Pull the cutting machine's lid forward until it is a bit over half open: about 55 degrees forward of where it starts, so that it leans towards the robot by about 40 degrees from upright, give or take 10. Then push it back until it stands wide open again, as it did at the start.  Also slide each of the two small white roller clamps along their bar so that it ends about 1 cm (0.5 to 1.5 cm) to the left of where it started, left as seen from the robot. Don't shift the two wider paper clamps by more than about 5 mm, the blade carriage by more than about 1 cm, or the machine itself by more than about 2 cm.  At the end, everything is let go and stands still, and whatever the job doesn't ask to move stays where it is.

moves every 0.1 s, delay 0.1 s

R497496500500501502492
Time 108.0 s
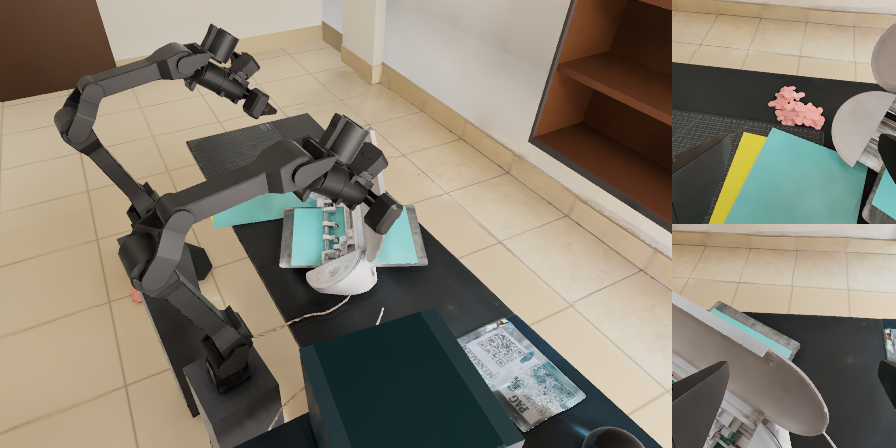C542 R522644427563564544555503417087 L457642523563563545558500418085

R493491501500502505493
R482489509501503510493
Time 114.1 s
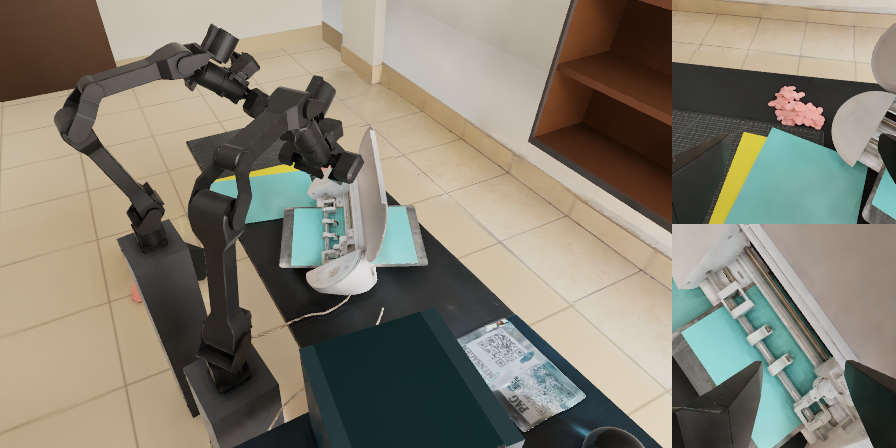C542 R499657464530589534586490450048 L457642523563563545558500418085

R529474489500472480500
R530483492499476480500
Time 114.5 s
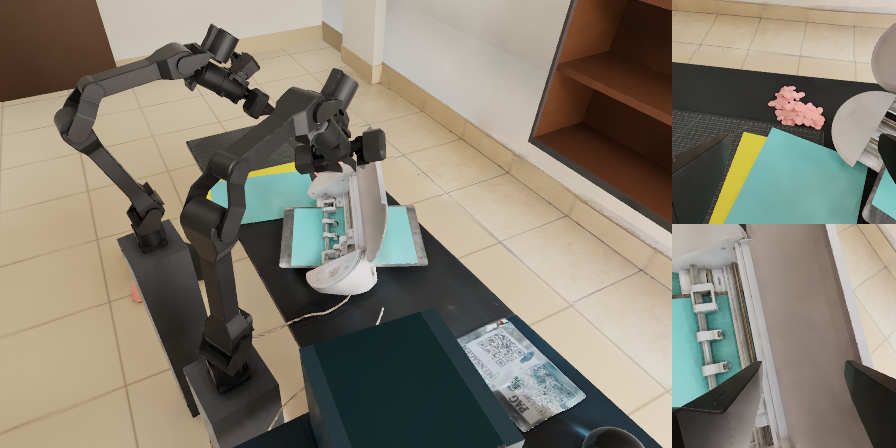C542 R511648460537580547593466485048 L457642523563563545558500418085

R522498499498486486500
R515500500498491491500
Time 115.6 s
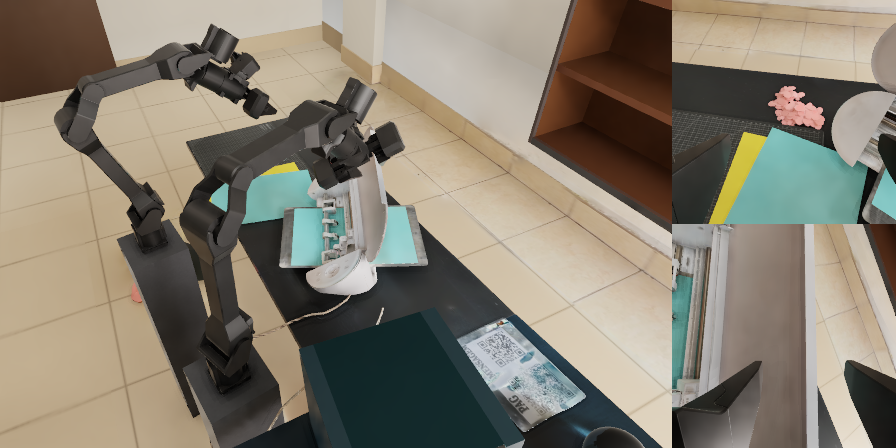C542 R520648459541574553586450503048 L457642523563563545558500418085

R511524500
R509523500
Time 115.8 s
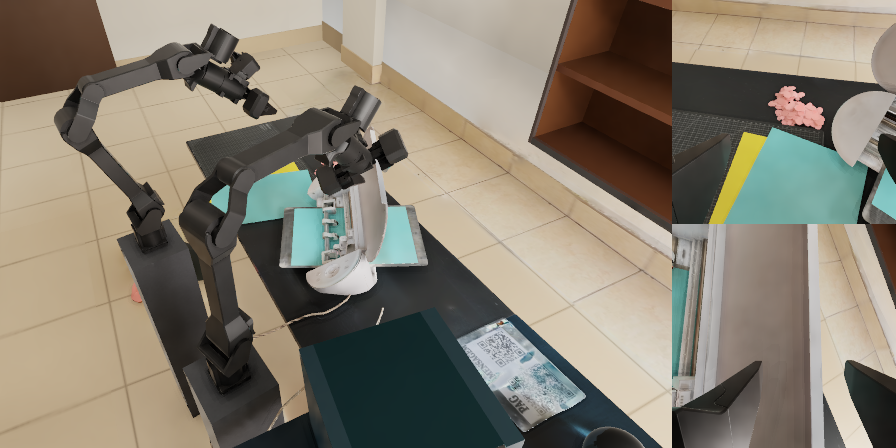C542 R522652459541574553586450503048 L457642523563563545558500418085

R505519500
R496508500
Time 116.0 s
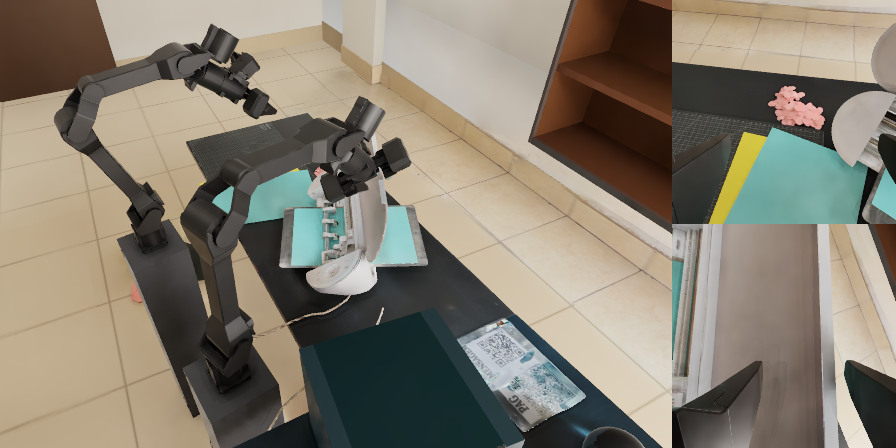C542 R523657458541574553586450503048 L457642523563563545558500418085

R488499500
R478493500500500498500
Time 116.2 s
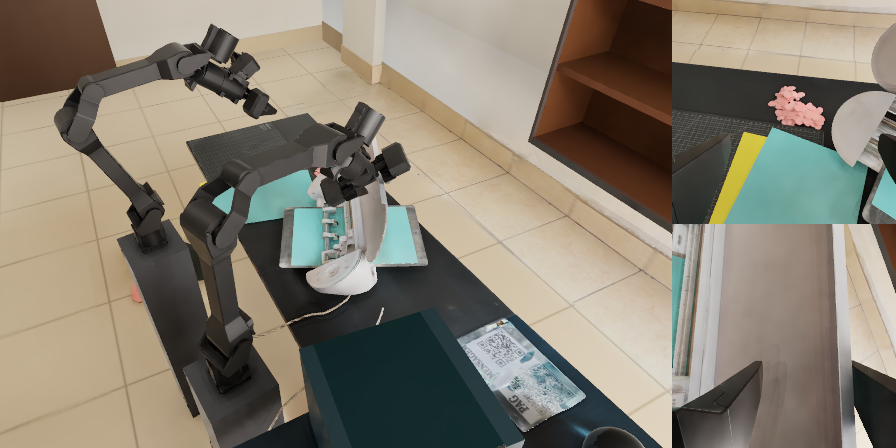C542 R522658459541574553586450504048 L457642523563563545558500418085

R472493499500500497500
R465497498500500496500
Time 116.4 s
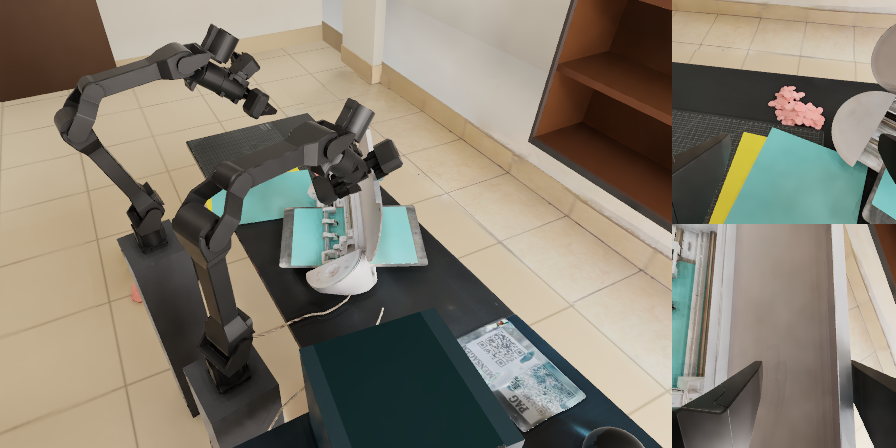C542 R517656459543574553585448504048 L457642523563563545558500418085

R461501499500500495500
R459506499500500495500
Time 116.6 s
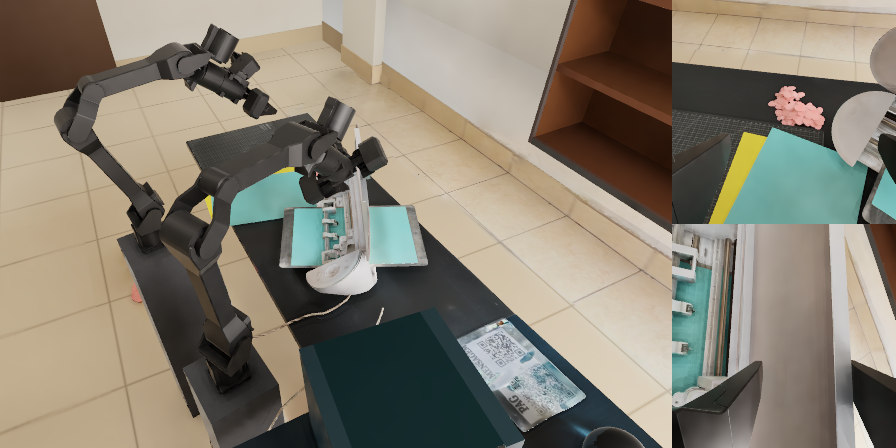C542 R510655458545572553584445504048 L457642523563563545558500418085

R460511498500500495500
R466514498500500496500
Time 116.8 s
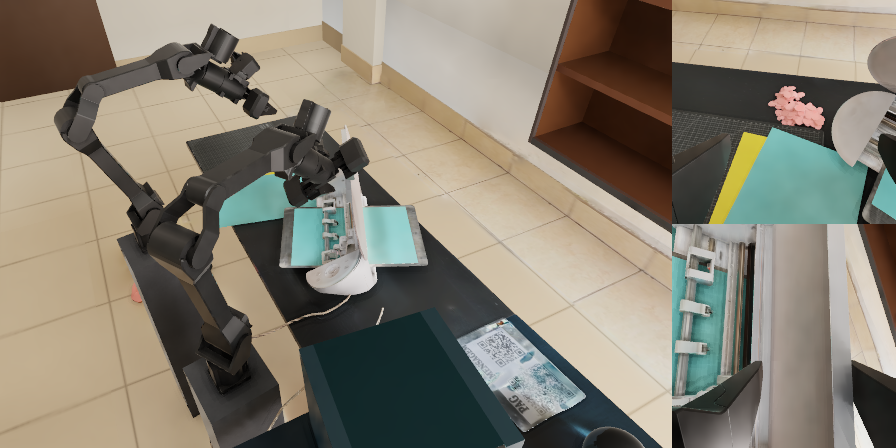C542 R502656458548570552581442504048 L457642523563563545558500418085

R472516499500500497500
R482512499500500498500
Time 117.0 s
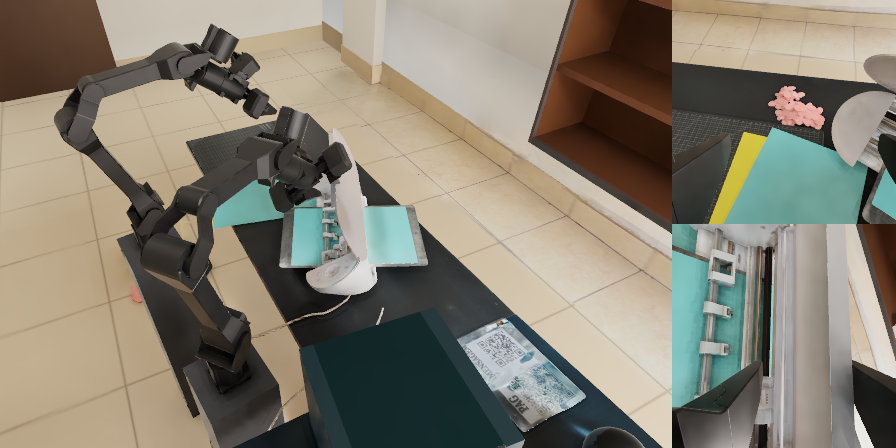C542 R496659458550569553579439504048 L457642523563563545558500418085

R488509499500500498500
R495505500
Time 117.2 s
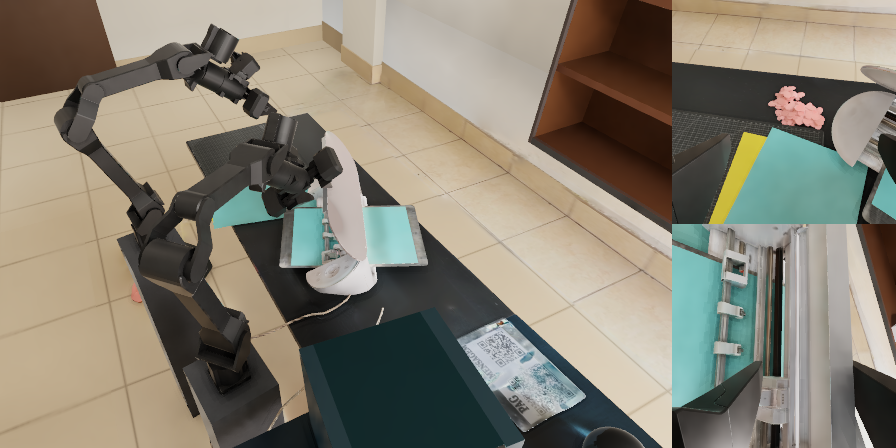C542 R492661458551568553578438504048 L457642523563563545558500418085

R498502500
hold
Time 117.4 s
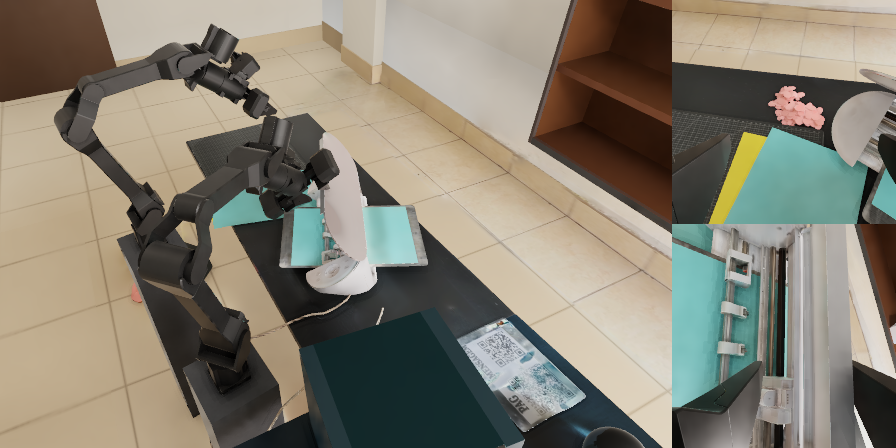C542 R491662458552568553578437504048 L457642523563563545558500418085

hold
R503497500
R506494501
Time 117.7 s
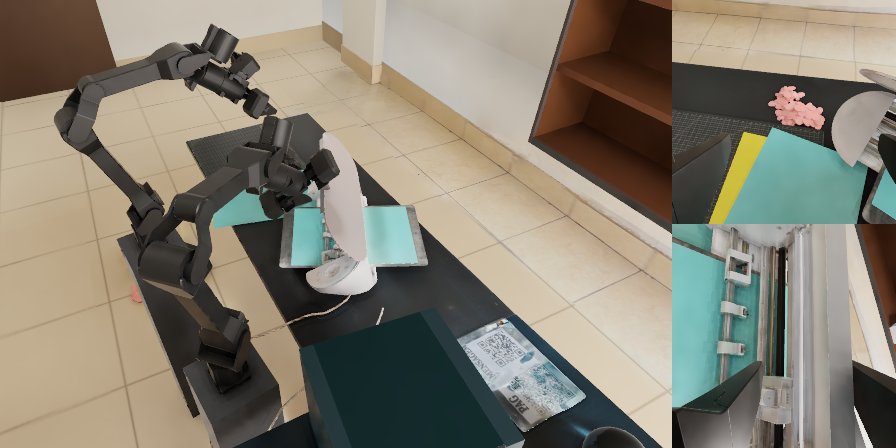C542 R491662458552568553578437504048 L457642523563563545558500418085

R514488501
R520484501
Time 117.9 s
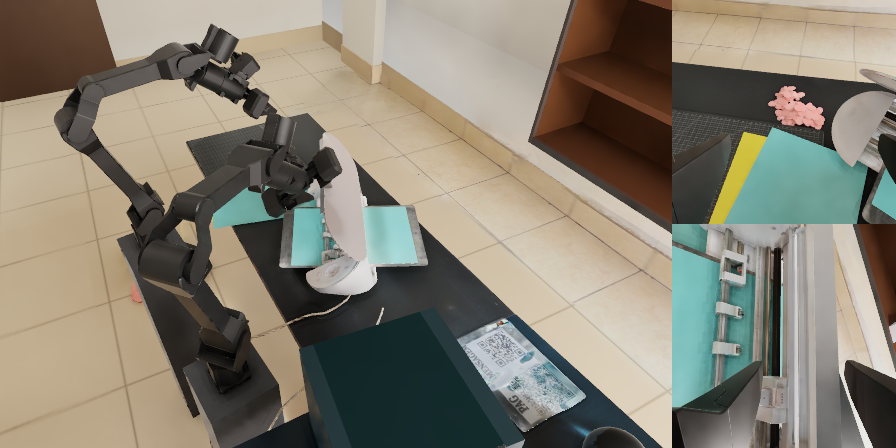C542 R493660458552567553578438504048 L457642523563563545558500418085

R529480501500500502500
R535478502500500504500
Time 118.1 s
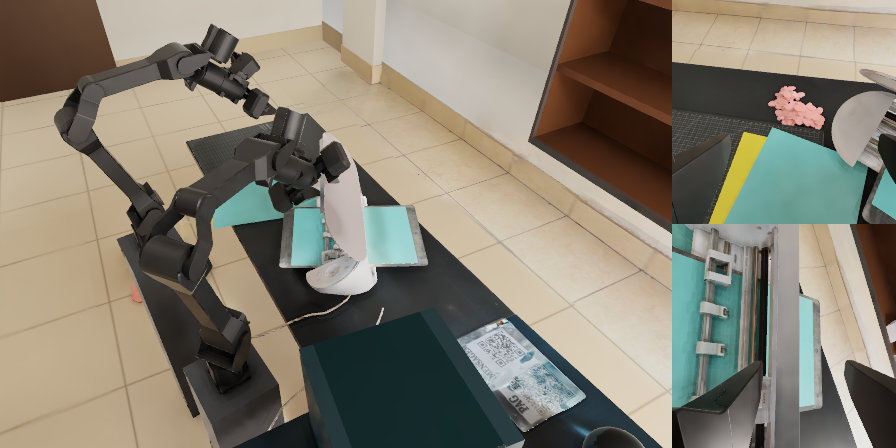C542 R498657458551568553578438503048 L457642523563563545558500418085

R540482502499500505500
R543486501499500505500
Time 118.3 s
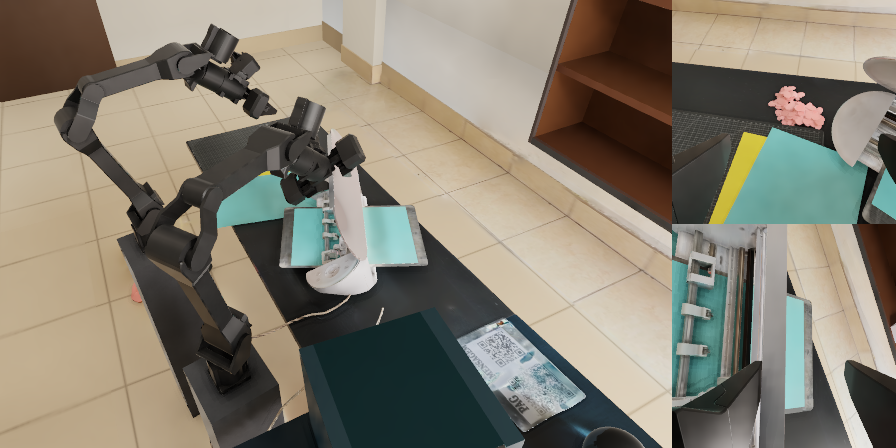C542 R505653458548570553581441504048 L457642523563563545558500418085

R541495502500500505500
R537502502500500505500
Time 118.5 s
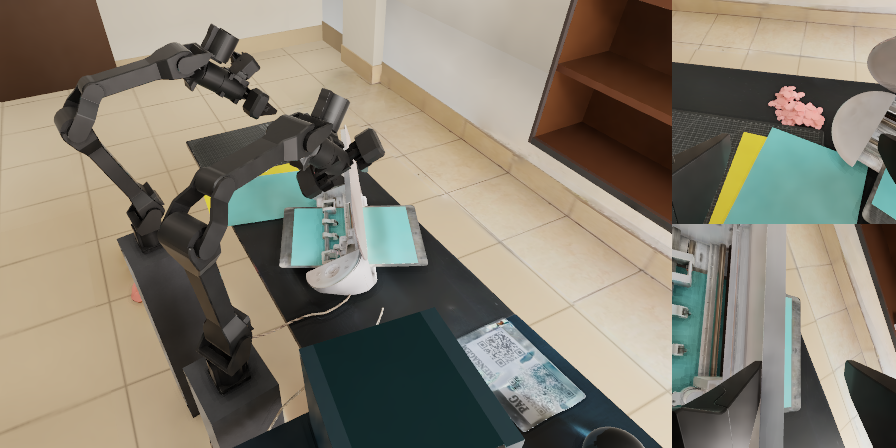C542 R513651459546572553583444504048 L457642523563563545558500418085

R530507501500500504500
R525509501499500504500
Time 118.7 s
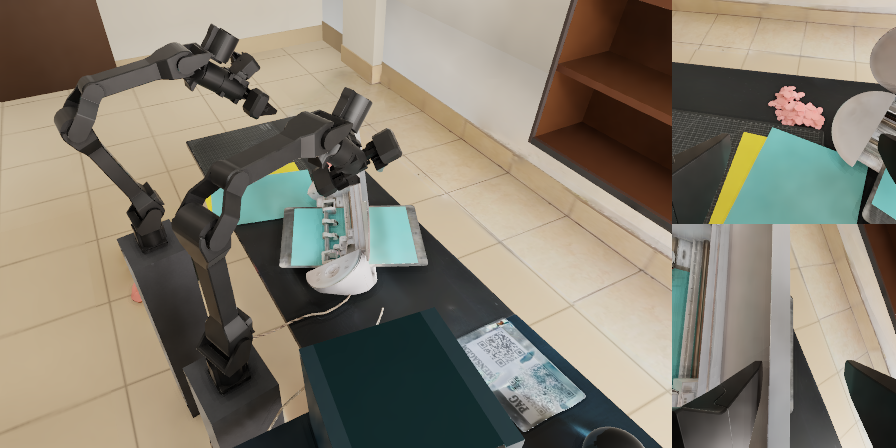C542 R520651459543573553585447503048 L457642523563563545558500418085

R517508500
R512506500
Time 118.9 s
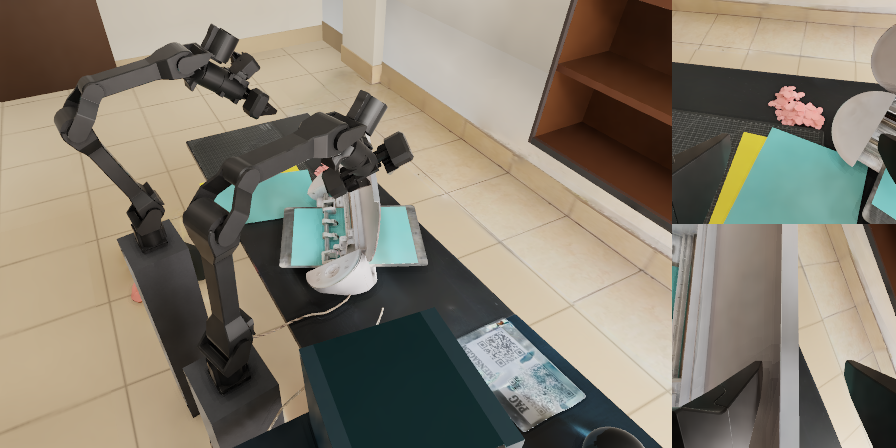C542 R525653459542574553586449503048 L457642523563563545558500418085

R505504501
R502502500
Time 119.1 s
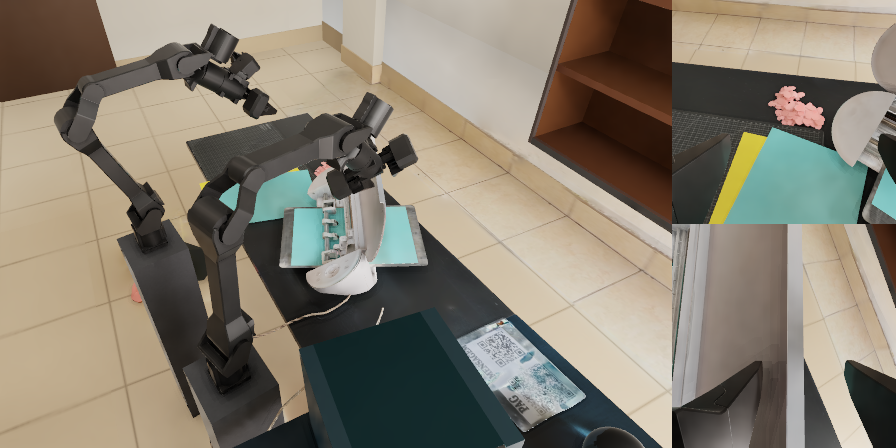C542 R527654459541574552586450503048 L457642523563563545558500418085

hold
hold
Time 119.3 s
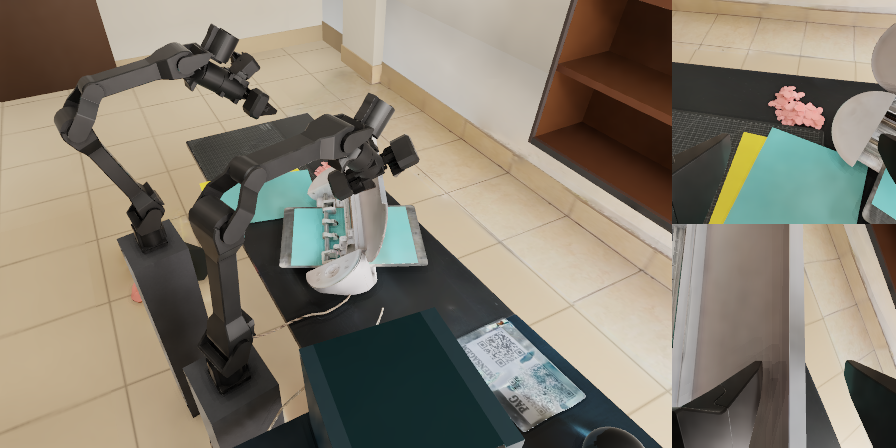C542 R527654459542574552586450503048 L457642523563563545558500418085

hold
R496497500500500500524
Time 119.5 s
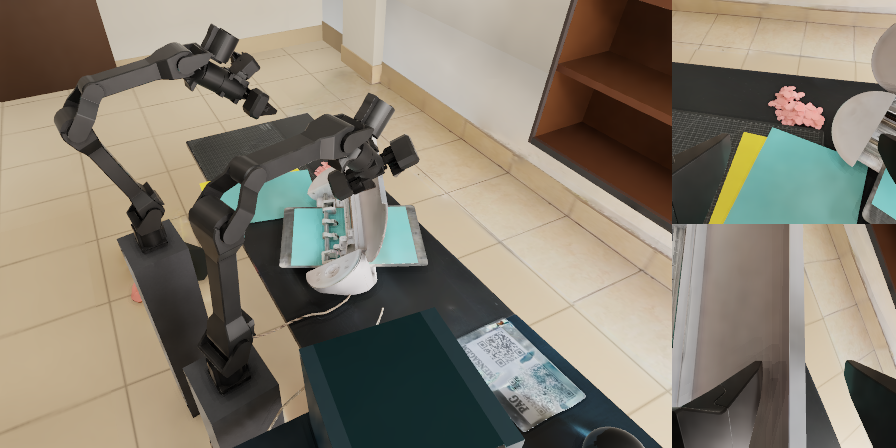C542 R527654459542574552586450503048 L457642523563563545558500418085

R491492500500500498524
R483484499500501495527
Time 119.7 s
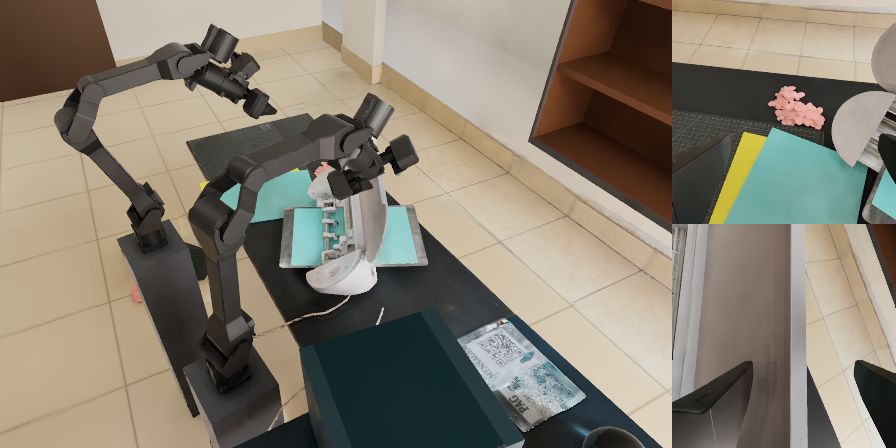C542 R526654459542574552586449504067 L457642523563563545558500418085

R476478499500501493510
R472476498500500492508
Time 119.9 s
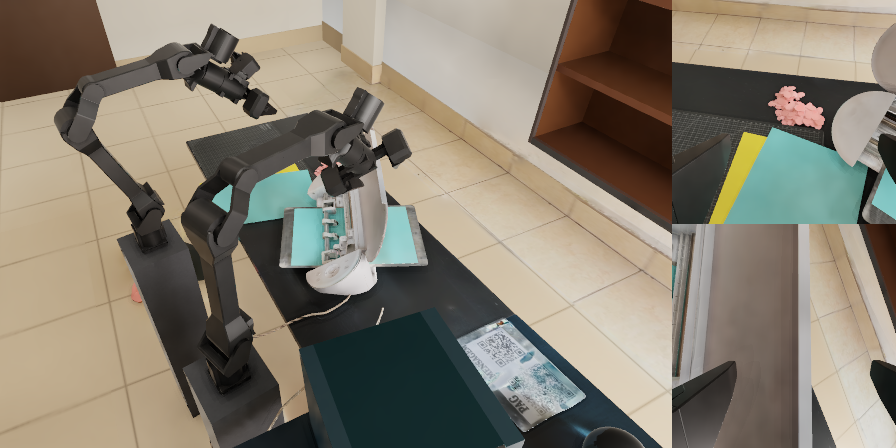C542 R522650459545573552584446504083 L457642523563563545558500418085

R471478498500500492500
R477485499501500494500
